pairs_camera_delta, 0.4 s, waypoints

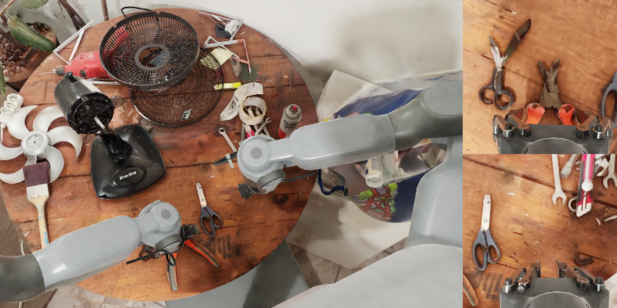R 64 118 1003, 0 36 93, 91 -39 15, 26. L -150 263 1039, 0 37 93, 86 -47 19, 89. Camera 1075, 0 -37 -93

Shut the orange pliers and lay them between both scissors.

R: position x=+0 y=+0 z=+0 grip=-1 | L: position x=+1 y=-2 z=-4 rotation rx=+0.1 ry=+0.3 rz=-0.1 grip=-53
